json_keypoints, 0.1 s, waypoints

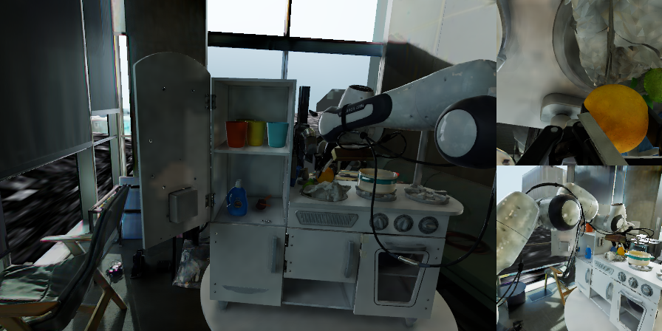R 820 -211 56, 46 -10 -88, 24 97 1, 53. Camera 27 482 313, 88 -42 -22, -43 -90 3
{"arm": {"points": [764.9, -199.3, 161.6, 811.6, -246.8, 55.3, 828.9, -175.9, 56.3]}}

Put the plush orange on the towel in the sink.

{"arm": {"points": [769.8, -198.1, 147.0, 820.9, -226.5, 40.9, 828.8, -194.9, 41.2]}}
